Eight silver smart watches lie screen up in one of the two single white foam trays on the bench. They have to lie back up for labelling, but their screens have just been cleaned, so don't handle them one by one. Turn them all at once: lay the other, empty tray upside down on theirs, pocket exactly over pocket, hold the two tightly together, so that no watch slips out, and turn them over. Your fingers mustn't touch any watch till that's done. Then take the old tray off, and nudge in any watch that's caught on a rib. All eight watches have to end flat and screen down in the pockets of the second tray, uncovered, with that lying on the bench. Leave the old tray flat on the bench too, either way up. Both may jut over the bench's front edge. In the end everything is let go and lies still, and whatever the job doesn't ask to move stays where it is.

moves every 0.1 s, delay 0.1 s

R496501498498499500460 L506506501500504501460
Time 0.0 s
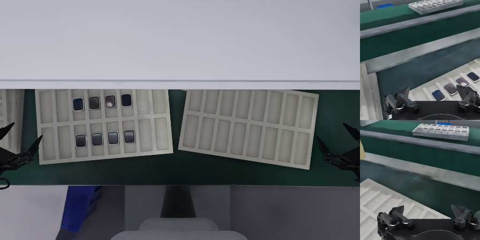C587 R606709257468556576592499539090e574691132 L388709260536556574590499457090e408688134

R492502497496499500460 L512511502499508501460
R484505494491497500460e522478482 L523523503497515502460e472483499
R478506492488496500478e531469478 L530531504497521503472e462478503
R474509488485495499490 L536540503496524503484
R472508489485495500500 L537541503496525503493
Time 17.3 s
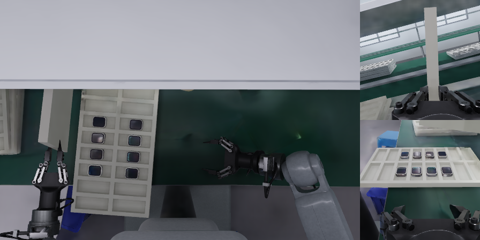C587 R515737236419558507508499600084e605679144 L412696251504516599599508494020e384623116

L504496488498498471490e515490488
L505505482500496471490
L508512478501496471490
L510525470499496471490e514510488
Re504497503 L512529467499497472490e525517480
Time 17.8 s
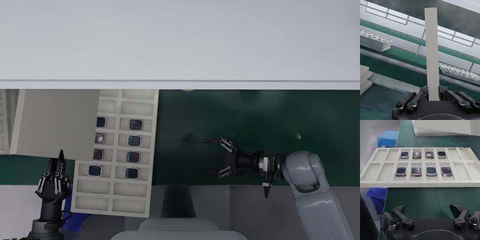C587 R515737236419558507508499600084e606678145 L416698241507513599589455499020e387620114

Re504497503 L510533464500495473490
L512537461501496474490
L514541457500497474490e534527480
L514543456500498475490e547529475
L511543456500497477490
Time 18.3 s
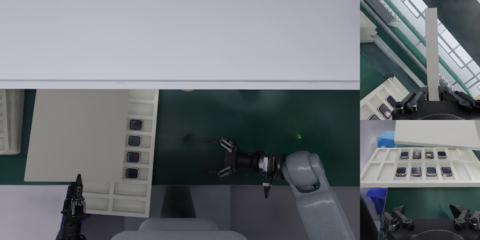C587 R515737236419558507508499600084e607678145 L423712224507509599560420503020e398629106

L512544457500498478490
L514544457499499479490e524529495
L513544458499499481490e524529497
L511542460500499482490
L512541461500500483490
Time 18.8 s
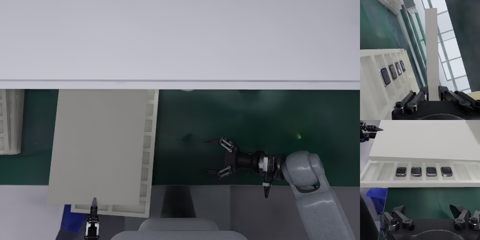C587 R515737236419558507508499600084e607678145 L431733202507505600521402503020e412644102

L511537464499500485490
L510534467499500487490
L507524477499500491490
L504517485499500495490
L501508493
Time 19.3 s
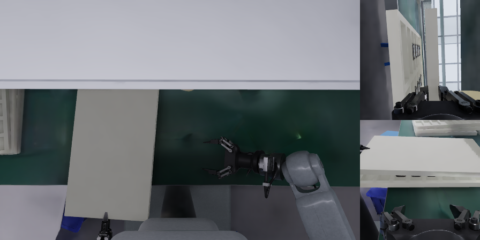C587 R515737236419558507508499600084e607678145 L435746189508504600501400504020e417655104

L500504497
hold
hold
hold
hold
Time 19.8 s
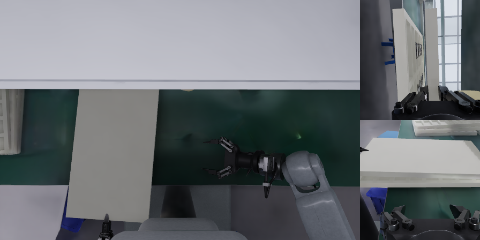C587 R515737236419558507508499600084e607678145 L436747188508504600500400504020e417656105

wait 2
L500501500
L500503500
L500505500
L499506500
L499506500
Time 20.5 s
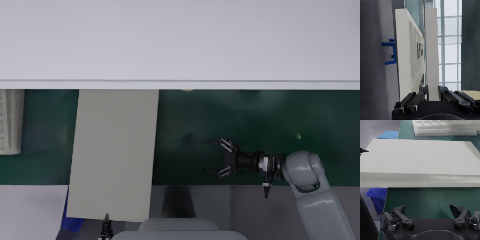C587 R515737236419558507508499600084e607678145 L435748188508504600500400504020e417658105

L500505500
L500504500
L500503499
L500502499497500501514
L500502500494500501511
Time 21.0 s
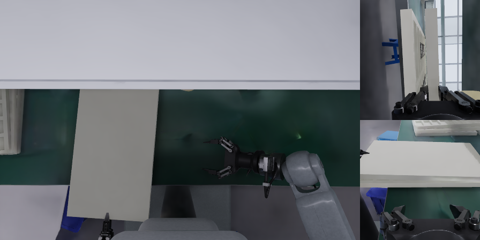C587 R515737236419558507508499600084e607678145 L435751188508505600501400505021e417658105

L500500499491500501509
L499499499490500500500
L499498496494500500500e489484497
L499498493e493494500
L501501486
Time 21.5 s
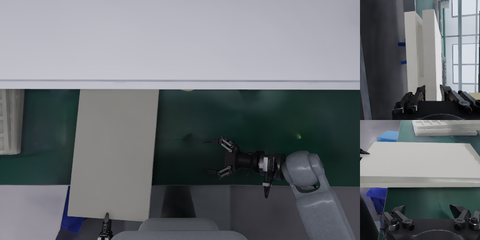C587 R515737236419558507508499600084e607678145 L435751186507516598501401516030e415652104

L499505479
L499511481499500500535
L499516486499500500535
L500516493499500500525
L500515496499500501507
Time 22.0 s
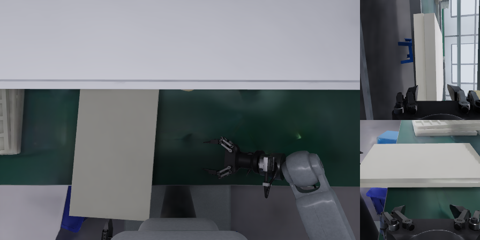C587 R515737236419558507508499600084e607678145 L435756179507517598501401516064e416654104

L501509499
L501504499
hold
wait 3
L501501508501501500500
L501500517504501499500
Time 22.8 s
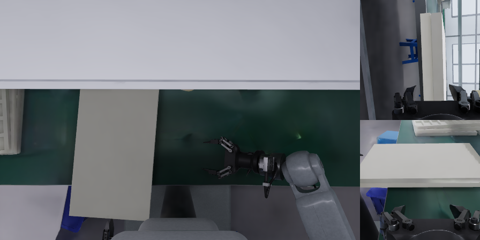C587 R515737236419558507508499600084e607678145 L435758179507517598502401516064e417658105

L501499532507500499500
L502499541509500499500
L502499543510500499500
L502498541509500500500
L502499530505500500500
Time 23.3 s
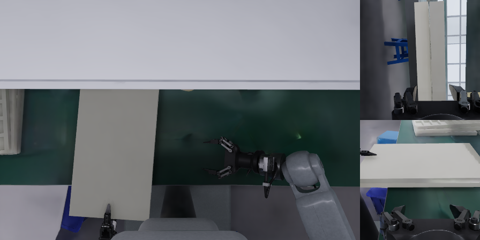C587 R515737236419558507508499600084e607678145 L436757198508502600500400502064e417667110

L501500521
L501499513
L500497511
L500498507502500500460
L500497505502500500460
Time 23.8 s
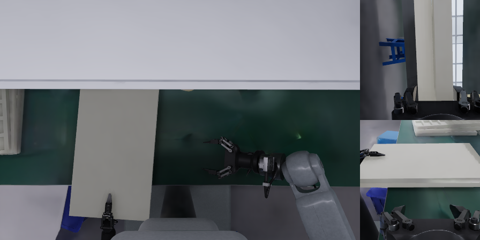C587 R515737236419558507508499600085e607678145 L437757204508500600500400500054e418670112

L500499502500500500460
L500499501500500500462
L500499501500500500462
L499499501500500500462
hold
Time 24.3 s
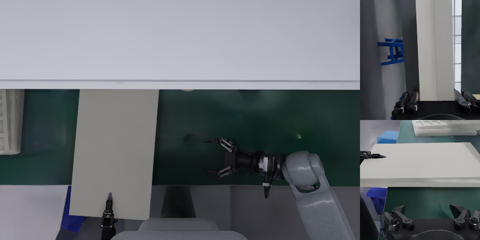C587 R515737236419558507508499600085e607678145 L437757204508500600500400500040e418671113

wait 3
L500497501
L500494501
L500490500
L500487500
L500487501
L500488502
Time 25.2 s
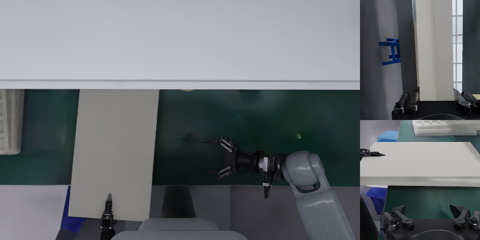C587 R515737236419558507508499600085e607678145 L437754204508502600500400502040e417668111

L499492502
L499495502
L500496502
L500496502
L500496502
L500496501
L500497501
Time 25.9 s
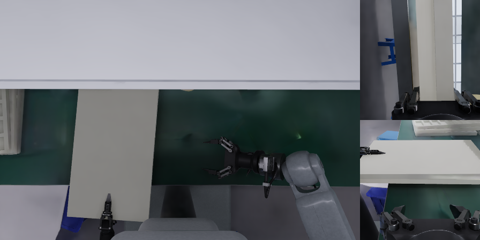C587 R515737236419558507508499600085e607678145 L437753204508501600500400501040e416666110

L500498501
hold
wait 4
L500502500
L500504499
L500510497
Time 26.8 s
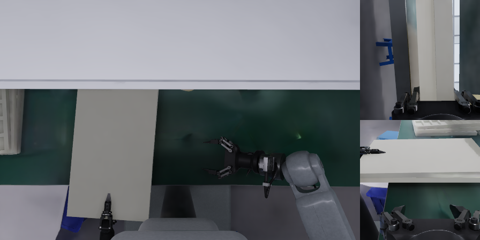C587 R515737236419558507508499600085e607678145 L437752205508499600500400499040e416667111

L500515495
L500514495
L501511495
L501507496499501500514
L502505497499501500514
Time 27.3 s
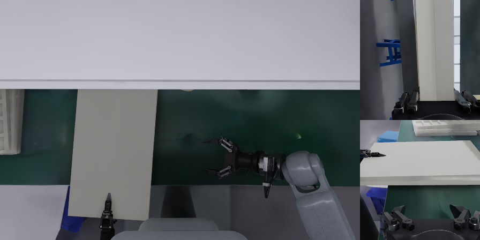C587 R515737236419558507508499600085e607678145 L436756204507499600500400499041e417670112

L501503497499501500511
L501505497
L501505497
L501505497
L501505497
L501504500
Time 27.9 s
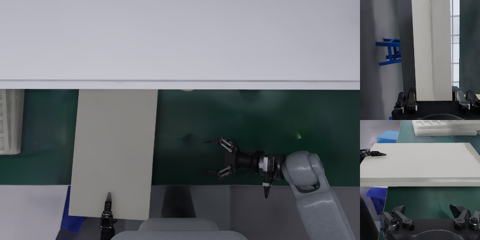C587 R515737236419558507508499600085e607678145 L436756204508499600500400499053e417670113

L501503503
L501501504
L500500504
L500500503
L500499503
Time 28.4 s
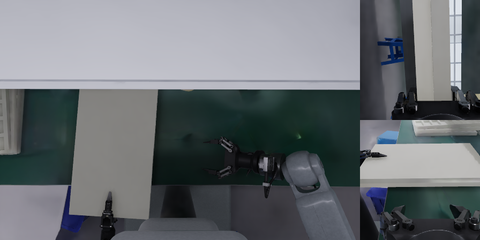C587 R515737236419558507508499600085e607678145 L436757205508500600500400500053e417671113

L500499502500499500460
L500499502500499500460
L500498502501500500460e497501502
L500498502501500500463e496501502
L500498501501500500463
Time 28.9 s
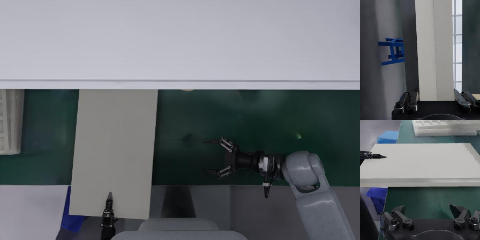C587 R515737236419558507508499600085e607678145 L436758205508500600501400500039e417671113

L500498501501500500463
hold
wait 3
L500498500
L500495500
L500491500
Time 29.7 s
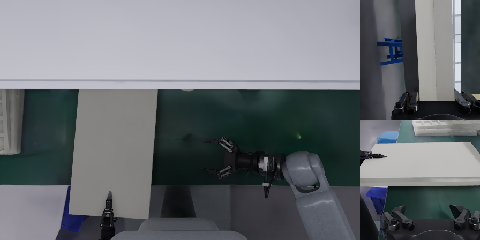C587 R515737236419558507508499600085e607678145 L436757205508500600501400500039e416671113

L500488500
L500489500
L499491500
L499495501
L499498501
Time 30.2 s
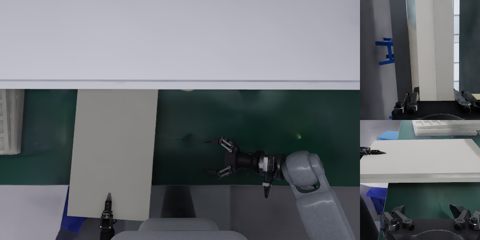C587 R515737236419558507508499600085e607678145 L437753205508499600500400499039e415667111

hold
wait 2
L498497502499499501490
L497495503500499503490
L493488508501499507490
L491484513500499511490
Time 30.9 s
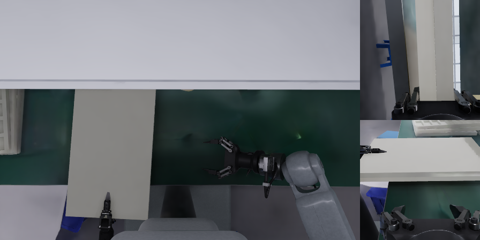C587 R515737236419558507508499600085e607678145 L436751206507500600504400500039e414665110

L489478517500499514490
L489474519501499516490
L487471521501500517490
L487470522500500518490
L487467525500500520490
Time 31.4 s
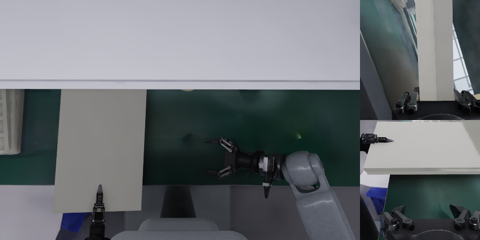C587 R515737236419558507508499600085e607678145 L429741215505503600532405501039e410656107

L488465527500500520490
L488463530500501522490e506478489
L489462530500502523490e515480486
L486462530500501525490
L486463530500501526490
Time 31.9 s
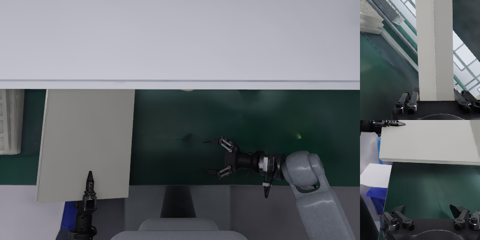C587 R515737236419558507508499600085e607678145 L423724229505509599570429502039e410645103

L490466527500501526490e519490490
L491468525500501526490e528495488
L489473521500500526490
L491475520500502527490
L495481514500502526490
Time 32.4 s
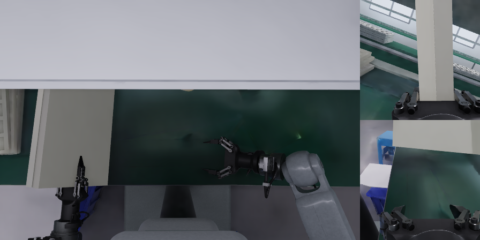C587 R515737236419558507508499600085e607678145 L419713240505513599594465500039e415641100

L495484511501501526490
L496491505501501526490
L495494502502502526490e505500499
L496499497503502526490e502500499
L500503492503502525490
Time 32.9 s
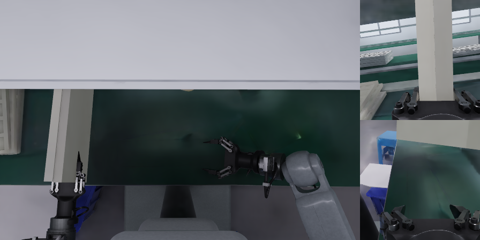C587 R515737236419558507508499600085e607678145 L418709242503515599599514495039e421641098

L501513485503502524490
L499517483503501524490e512505499
L500521480504501524490e509505500
L505524477504502524490
L506529474503501523490
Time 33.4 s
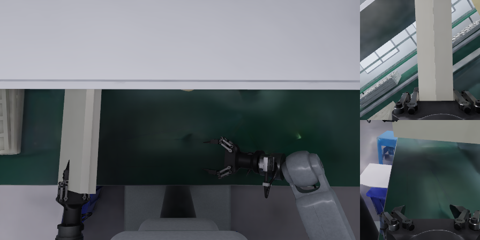C587 R515737236419558507508499600085e607678145 L421715235504510599581558491039e428643098

L505529473504500523490e516511501
L507531472504500523490e503511503
L511533472503501522490
L513534472503500520490
L512533473504500520490e493517507
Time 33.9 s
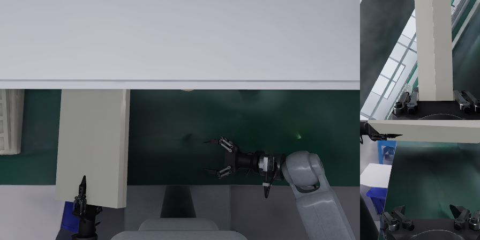C587 R515737236419558507508499600085e607678145 L427731220504505600545589494039e436651099

L514533475503501519490e482518508
L517532476502503517490
L517531478503502516490
L516530480503501516490e489524512
L515528483503501514490e482522513
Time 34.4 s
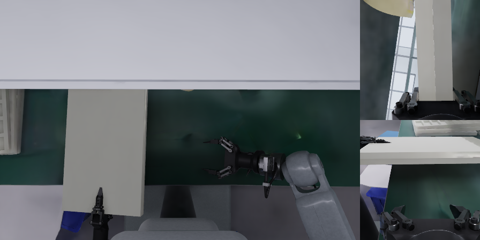C587 R515737236419558507508499600085e607678145 L433745210506502600516599497039e435659102

L517524484503503512490
L513517488502503508490
L507512492501501504490e487511508
L503508496e481509508
L504507498
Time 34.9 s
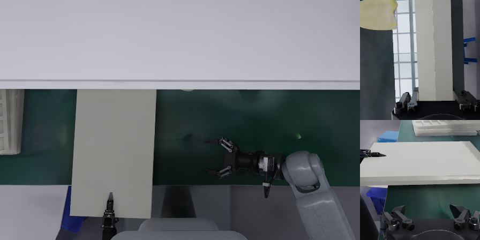C587 R515737236419558507508499600085e607678145 L438755205507501600500600499039e429667107

L504505498
L501503499
L501502499e486504506
L501502499e484504506
L502501498
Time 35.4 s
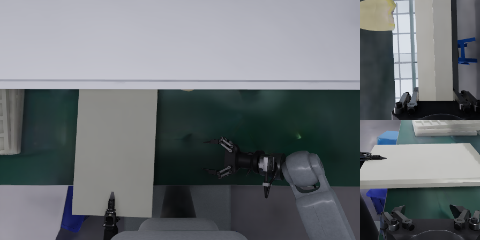C587 R515737236419558507508499600085e607678145 L438758205508500600500600500039e425670110

L503500498
L503499498
L503499498
L502499498
hold
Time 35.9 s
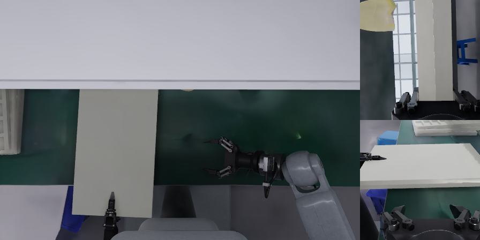C587 R515737236419558507508499600085e607678145 L439758205508500600500600500039e423670111

hold
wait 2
L500500500500500500523
L500500500500500500523
L499500494499500501520
L498502487497500501506e491493498
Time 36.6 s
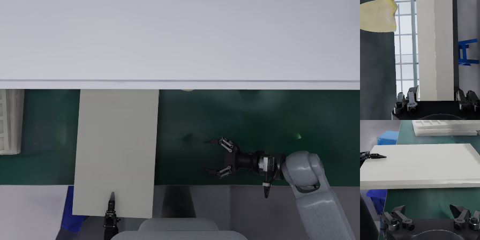C587 R515737236419558507508499600085e607678145 L439758204508499600500600501060e423669110

L497502473495499500500e490486494
L498501465494499500500
L498502458493498500500
L495502455492498501500
L491495459488498499500
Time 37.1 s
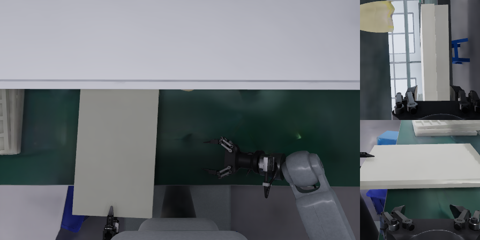C587 R515737236419558507508499600085e607678145 L438757188507508599500600492060e418658106

L486486465486498497500
L480467484484498493500e463430488
L476456497481498490500e452415496
L483456520483495485460
L487464538484491482460
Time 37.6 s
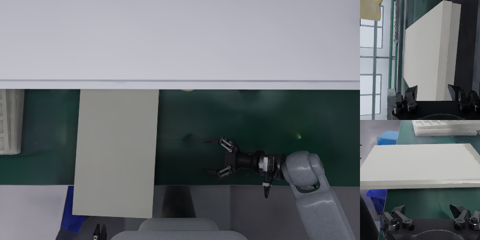C587 R515737236419558507508499600085e606678145 L429747179506536593511593464055e407634102

R495503501 L494475558488488480460
R489506501500500501500 L498484567490486479470
R479510503500500502500 L500488573491485479482
R473514504500500503500 L500488573491485479495
R467515505500499503500 L498489572491488479500
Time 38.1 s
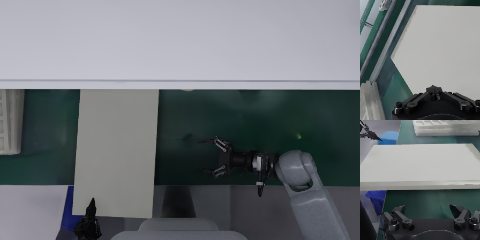C587 R509740236418557507507499600085e604681146 L425741206501557582553570451000e396622107

R465516505500499503500e462532503 L495490570492491479500
R464516506500500504500e454534500 L483497558494500481500e478524518
R461514507500501505500 L473504548496509481500e468516527
R462515506499500504500 L454518533496517483500
R463515505500499503500e455524503 L444525525497523484500
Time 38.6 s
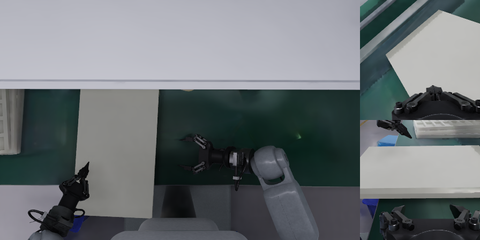C587 R491749238415553505506500600085e587694149 L419741236531563571573533440000e382634119

R466514505500500503500e451522499 L446529518498520488500
R466509506500501504500 L454529516498515490500
R474508504 L477528509497508494500
R480506503e474509501 L488526507498503499500e494522519
R486504502e476507498 L502517502e502519505
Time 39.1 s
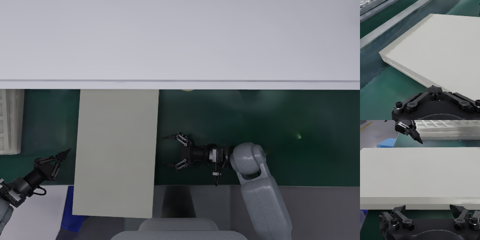C587 R479756240414551504504499600085e574701150 L404753243556557559560520423000e366640141

R488501503 L502511502
R494501501 L501506500
R498500501 L499503499
L498502498
L499502498
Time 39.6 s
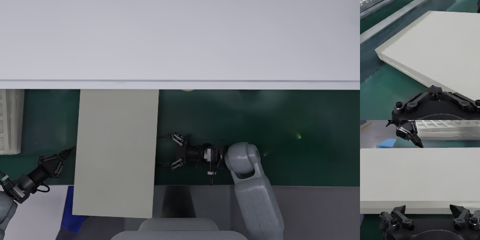C587 R476756240414551505505499600085e569702150 L405756244557557559560520423000e367644142

L499502498
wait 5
L503500500
L507499501
L512498501
R500499500 L517497501
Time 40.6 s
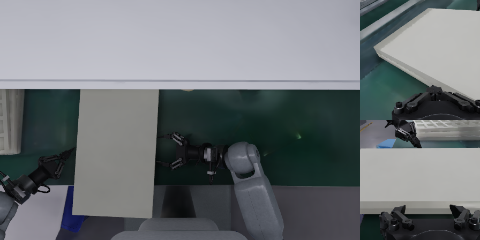C587 R476756240414550505505499600085e569702150 L405757243556558559560520423000e367644142

R500497500 L519497500
R500495500 L521496501
R499493499 L520494500
R498491498 L521491498501502498500
R497485497 L519485498501503497500
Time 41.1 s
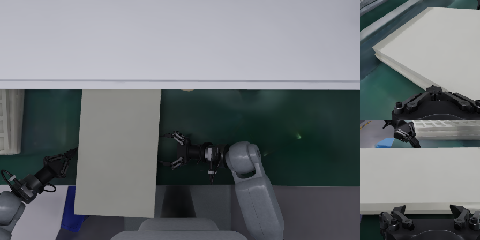C587 R477755241415552505506499600085e569702150 L409757244554559560562521424000e368645140

R495479497 L517479498500503497500
R494477497 L516477498500503498500e503492491
R494478497 L515478498501503498500e504493490
R494484497 L515484498501503497500
R494490497 L515490498501503497500
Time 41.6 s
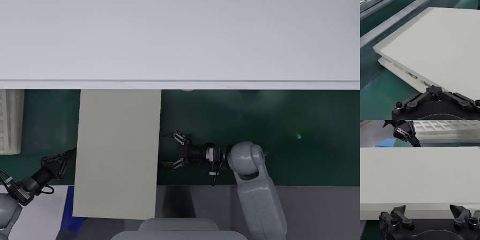C587 R478749241415552505506499600085e570702149 L409750244554559560562521424000e369642137

R494494496 L516494497501503498500
R494494496 L515494497501503498500
R494494497 L515494498500503497500
R494494497 L515493498500503497500
R493494497 L515494498501503498500
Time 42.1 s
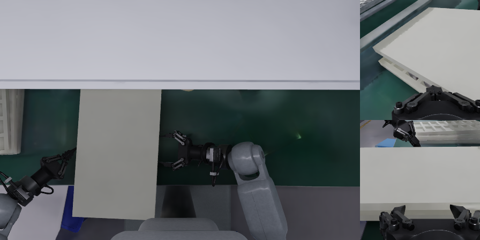C587 R478748241415552506506499600085e570702149 L409750244554559560562521424000e369641137

R493494497 L515495497501503498500
R493494497 L515494498501503498500
R493494497 L515494498500503497500
R493494497 L515494498500503497500
R493494497 L515494497500503498500
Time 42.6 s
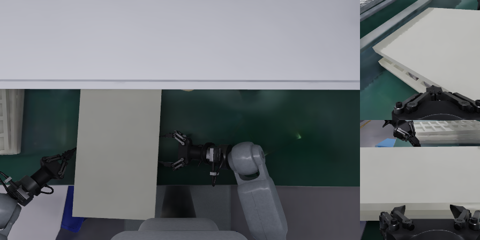C587 R478748241415552506506499600085e570702149 L409749244554559560562521424000e369641137

R493494496 L515495497501503498500
R493494496 L515495497501503498500
R493494497 L515495497501503497500
R493494497 L515495497500503497500
R493494497 L514495497500503497500
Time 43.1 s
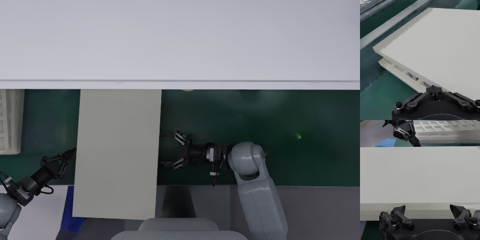C587 R478748241415552506506499600085e570702149 L409749244554559560562521424000e369641137

R493494496 L514495497500503498500
R493494496 L514495497500503498500
R493494496 L514495497500503498500
R497494502 L520495504501503498500
R501494508 L526495511501503498500
R510495521 L535493524501503497500
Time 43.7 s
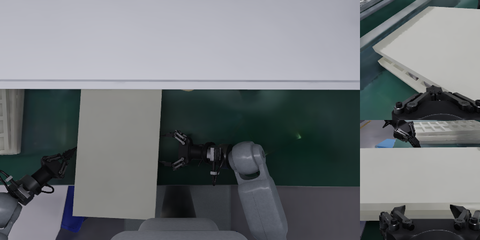C587 R479748242415552506506499600085e570702151 L410750246554560560562521424000e368642138

R516495529500499501500 L540492531501503497500
R524495529 L549489531502503497500
R530496525500499500500e522499526 L554490526502503497500
R539497515e530493516 L564490516501504496500
R546497507 L570489507501504496500e511530502
